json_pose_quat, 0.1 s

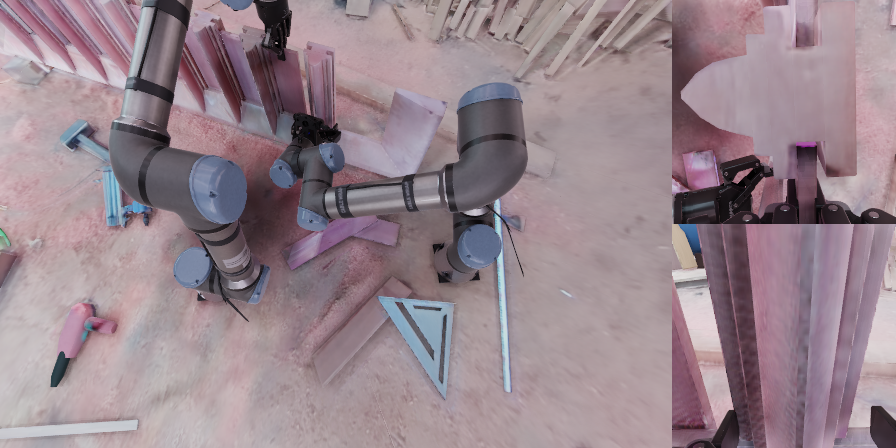R 448 12 229, 82 -38 -42, -42 -91 1, 88. L 510 111 446, 0 0 -100, 91 -42 0, 12. Camera -217 13 1112, 33 -2 -94, -7 -100 -1
{"right": {"position": [0.448, 0.012, 0.229], "rotation": [0.118, 0.823, -0.178, 0.527], "gripper": 0.088}, "left": {"position": [0.510, 0.111, 0.446], "rotation": [0.000, -0.843, -0.539, 0.001], "gripper": 0.012}}

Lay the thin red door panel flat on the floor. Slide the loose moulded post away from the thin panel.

{"right": {"position": [0.443, 0.000, 0.230], "rotation": [0.118, 0.823, -0.179, 0.526]}, "left": {"position": [0.506, 0.097, 0.447], "rotation": [0.001, -0.842, -0.540, 0.002], "gripper": 0.000}}
